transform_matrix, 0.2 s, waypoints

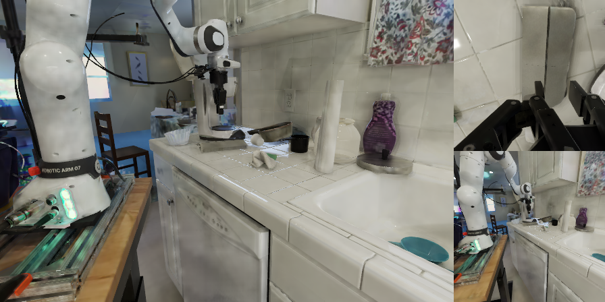R 417 426 164, 0 -1 -100, -12 99 -1, 34. Camera 288 -620 284, 14 95 -27, 99 -15 -3
matrix: -0.993 -0.115 -0.004 0.417 -0.115 0.993 -0.015 0.426 0.005 -0.014 -1.000 0.164; gripper: 0.034

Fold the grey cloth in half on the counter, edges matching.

done
